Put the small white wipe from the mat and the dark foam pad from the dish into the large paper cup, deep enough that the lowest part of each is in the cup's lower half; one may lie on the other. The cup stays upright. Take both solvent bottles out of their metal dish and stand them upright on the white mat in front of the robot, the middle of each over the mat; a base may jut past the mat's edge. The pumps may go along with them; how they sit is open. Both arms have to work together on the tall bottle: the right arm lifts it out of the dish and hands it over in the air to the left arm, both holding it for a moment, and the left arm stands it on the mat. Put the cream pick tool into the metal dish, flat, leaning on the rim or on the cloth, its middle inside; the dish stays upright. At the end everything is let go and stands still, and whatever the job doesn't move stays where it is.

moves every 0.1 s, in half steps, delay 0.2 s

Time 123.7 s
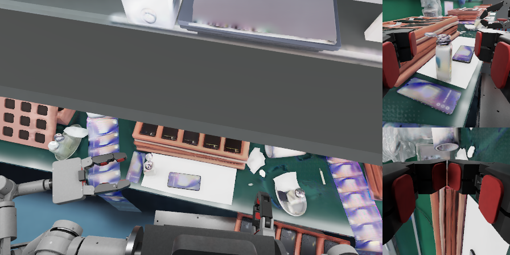C566 R581769292519523595494597477003e616721153 L429758316596513524523505403106e349730230

hold
hold
R500502500500500500505
R498500500500500500505
R498500500500500500505
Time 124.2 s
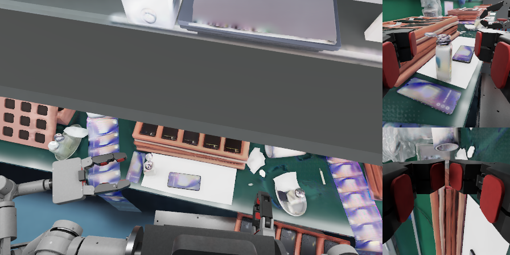C566 R581769292519523595494597477003e616721153 L429758316596513524523505403106e349730230

R500500500500500500505
R500500500500500500505
R500500500500500498506
R500500500500500500506
R500500500500500500506
R500500500500500500505
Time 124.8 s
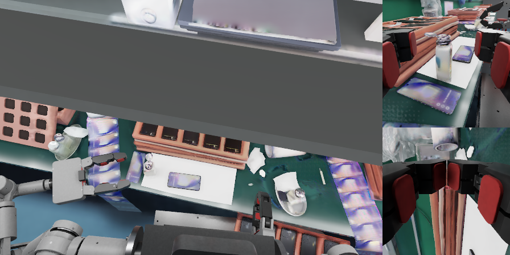C566 R581770292519524595494597477004e616721153 L429758316596513524523505403106e349730230

R500500500500500500505
R500500500500500500506
R500500500500500500505
hold
hold
hold
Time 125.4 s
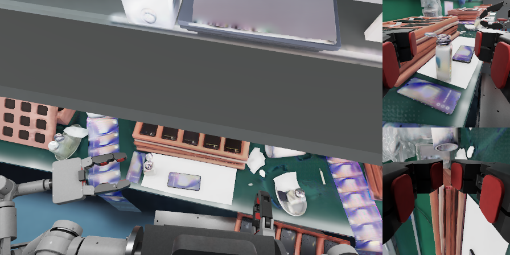C566 R581770292519524595494597477008e616721153 L429758316596513524523505403106e349730230

R500500500500500500505
R500500500500500500506
R500500500500500500506
R500500500500500500506
R500500500500500500506
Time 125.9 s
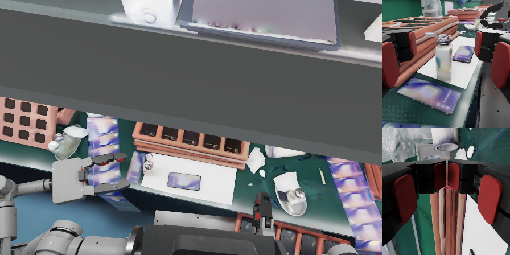C566 R581770292519523595494597477003e616721153 L429758316596513524523505403106e349730230

R500500500500500500506
R500500500500500500505
R500500500500500500505
R500500500500500500506
R500500500500500500506
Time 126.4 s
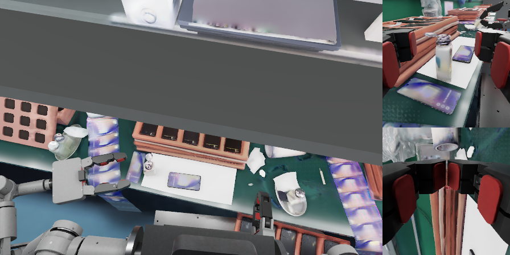C566 R581770292519523595494597477003e616721153 L429758316596513524523505403106e349730230

R500500500500500500506
R500500500500500500505
R500500500500500500505
hold
hold
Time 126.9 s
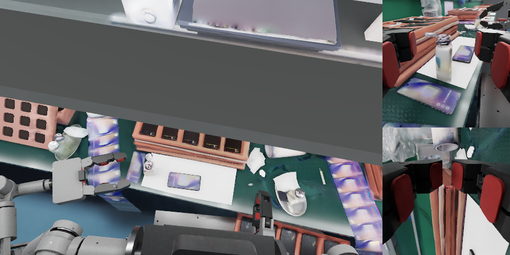C566 R581770292519523595494597477011e616721153 L429758316596513524523505403106e349730230

hold
hold
hold
R500500500500500500505
R500500500500500500505
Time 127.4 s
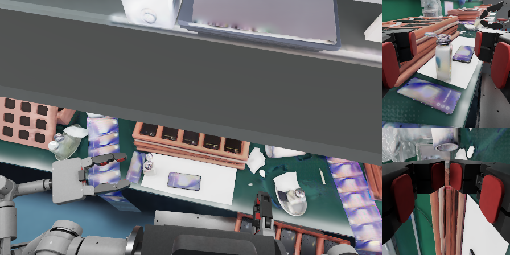C566 R581770292519523595494597477004e616721153 L429758316596513524523505403106e349730230

hold
hold
R500500500500500500505
hold
hold
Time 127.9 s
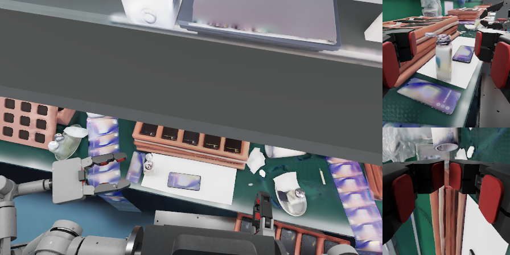C566 R581770292519523595494597477005e616721153 L429758316596513524523505403106e349730230

hold
R500500500500500500505
R500500500500500500505
R500500500500500500506
R500500500500500500505
R500500500500500500505
R500500500500500500505
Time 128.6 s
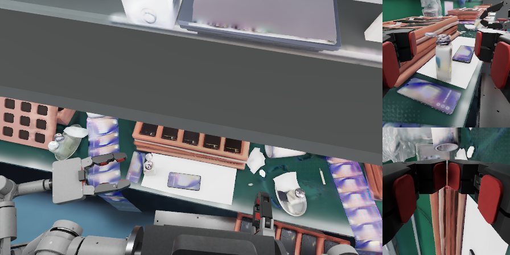C566 R581770292519524595494597477004e616721153 L429758316596513524523505403106e349730230

R500500500500500500505
R500500500500500500505
R500500500500500500505
R500500500500500500505
hold
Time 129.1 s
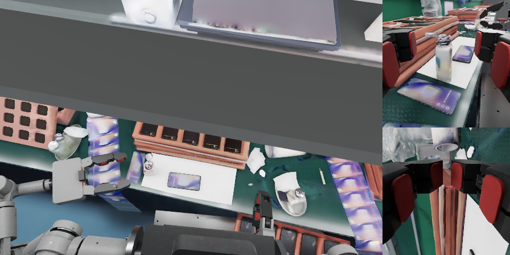C566 R581770292519523595494597477012e616721153 L429758316596513524523505403106e349730230

hold
hold
R500500500500500500505
R500500500500500500505
hold
R500500500500500500505
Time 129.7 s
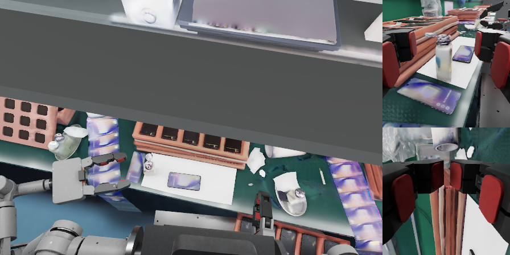C566 R581770292519524595494597477004e616721153 L429758316596513524523505403106e349730230

R500500500500500500505
R500500500500500500505
R500500500500500500505
R500500500500500500505
R500500500500500500505
R500500500500500500505
R500500500500500500506
R500500500500500500506
R500500500500500500506
R500500500500500500506
R500500500500500500506
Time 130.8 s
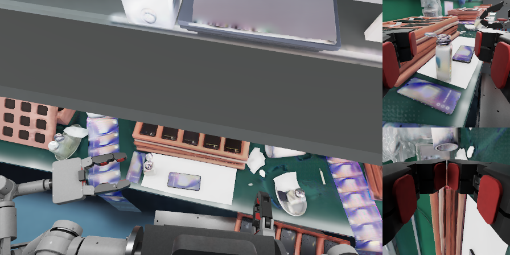C566 R581770292519524595494597477003e616721153 L429758316596513524523505403106e349730230

R502500500500500500505
R500500500500500500505
R500500500500500500505
R500500500500500500505
R500500500500500500505
hold
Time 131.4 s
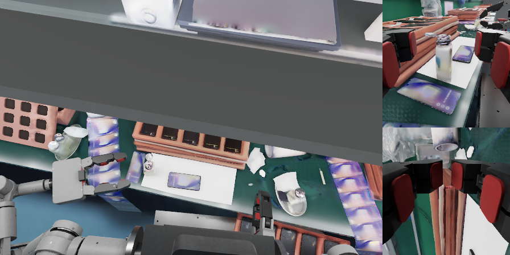C566 R581770292519524595494597477013e616721153 L429758316596513524523505403106e349730230

R500500500500500500505
R500500500500500500505
R500500500500500500505
hold
hold
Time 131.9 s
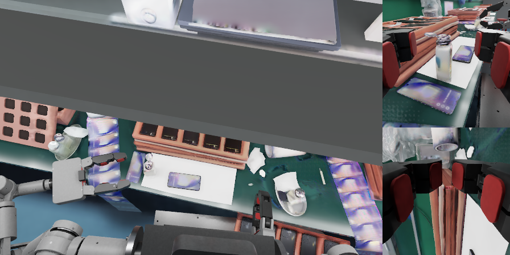C566 R581770292519524595494597477011e616721153 L429758316596513524523505403106e349730230

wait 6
R509496493501496490517
R518492486502492482517
R520490483503490478500
R514494488502492486512
R513494490502492488529
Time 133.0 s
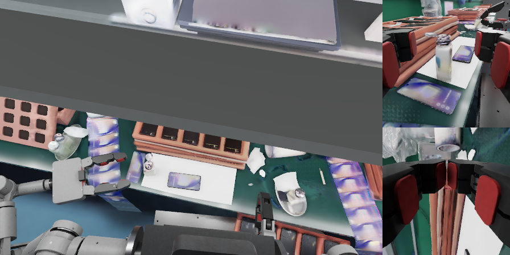C566 R584769290517521596504598478016e621719153 L429758316596513524523505403106e349730230

R518494486502492482513
R520492483503490478500
R511494489502492486516
R513494490502494488513
R518492484502492482523
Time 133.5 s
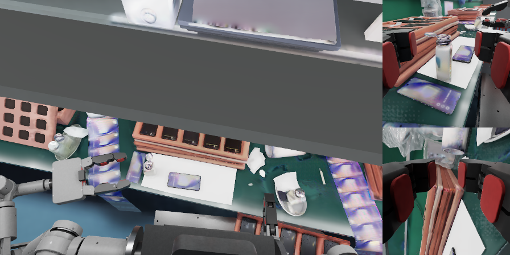C566 R588767287512517598519596481036e630716153 L429758316596513524523505403106e349730230

R520492483503490478500
R513494490502492486514
R513494490502492486519
R518494486502492482518
R522492485503490480500
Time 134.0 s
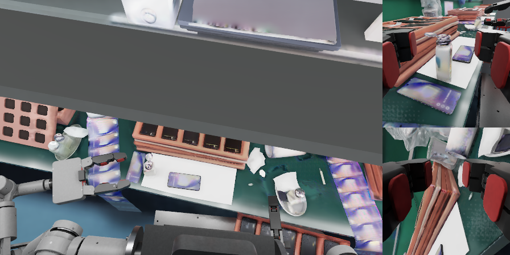C566 R592765283507514599534593485074e638712154 L429758316596513524523505403106e349730230

R513496492502494488511
R515496492502494486515
R520494488503490480519
R524492485503488478500
R515496492502494488509
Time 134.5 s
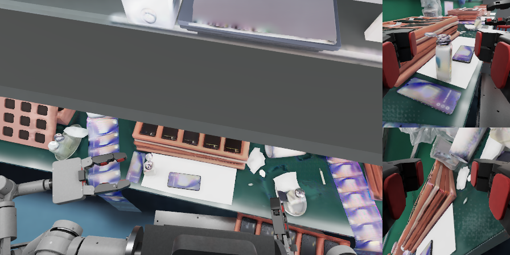C566 R597764280502511599549586490085e645708156 L429758316596513524523505403106e349730230

R515496494502494486512
R521496493503490480519
R526496489503488478500
R525494491503488476500
R525494491503488474500
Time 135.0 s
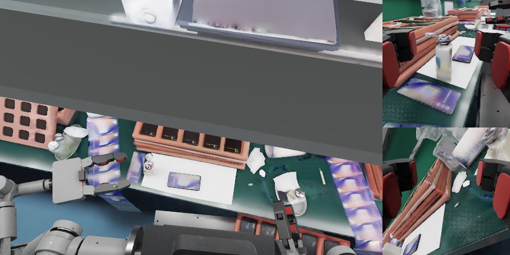C566 R602763278495509599563577496106e653703159 L429758316596513524523505403106e349730230

R521496493503490480500
R523498495503490480500
R525498495503488476500
R523498495503490478500
R525496497503490480500
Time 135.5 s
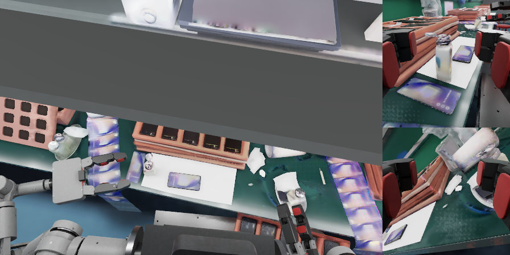C566 R609762276487508599578562505106e662696164 L429758316596513524523505403106e349730230

R527496497503488478500
R525498497503488478500
R525500497503488478500
R526500499503490478500
R526498499503490478500
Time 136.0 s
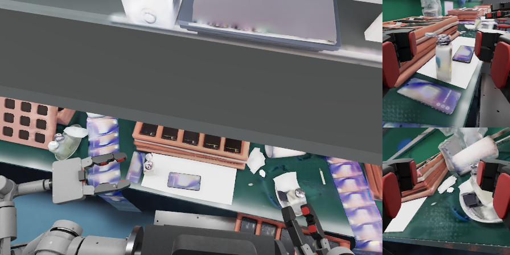C566 R615761275479509597588546515106e669690170 L429758316596513524523505403106e349730230

R524498499503490480500
R522500499502490482500
R520500499502492484500
R518498500502494486500
R516498500502494486500
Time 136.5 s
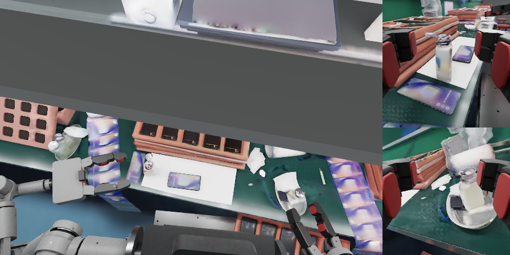C566 R621761275472511595593529524106e675684176 L429758316596513524523505403106e349730230

R516500500502494488500
R514500500502494488500
R512500500502494488500
R510500499501494492500
R510500499501496492500
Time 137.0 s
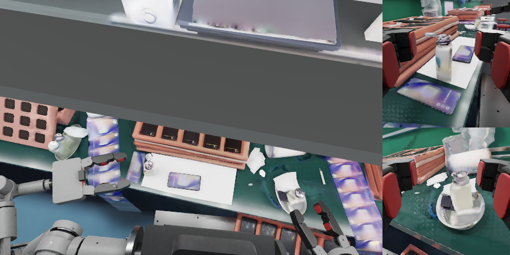C566 R625761275468513594594518529106e677681180 L429758316596513524523505403106e349730230

R508498499501498494500
R508498501501498494500
R508500501501496494500
R508500499501496494500
R506500499
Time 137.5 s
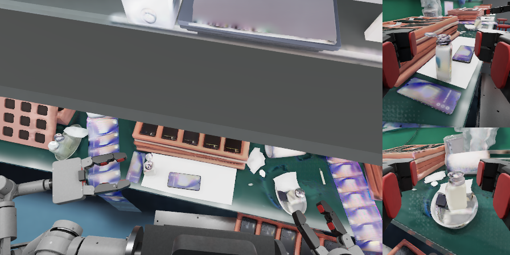C566 R628761275466515593594512533106e679679183 L429758316596513524523505403106e349730230

R506500501501498496500
R504500501501498494500
R504500501
R504500499501498496500
R506498499
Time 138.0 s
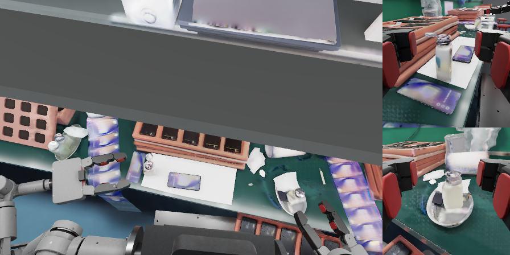C566 R629761275465516592594508534106e680677184 L429758316596513524523505403106e349730230

R506498501501498496500
R504500501501498496500
R504500501501498496500
R506500501501498496500
R506500501501498496500
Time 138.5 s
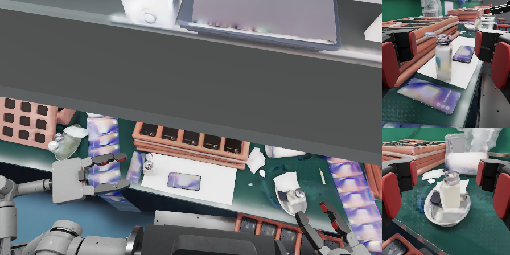C566 R630761275464516592593505536106e681676186 L429758316596513524523505403106e349730230

R504500499501498496500
hold
hold
hold
hold
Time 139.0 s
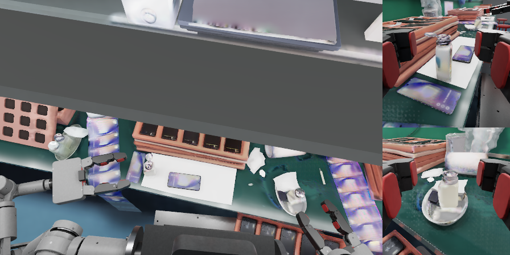C566 R631761275463517591593503537106e681676186 L429758316596513524523505403106e349730230

hold
R499510508
R496520514
R496522516
R494522515
R494524515
R496524516
R497514510
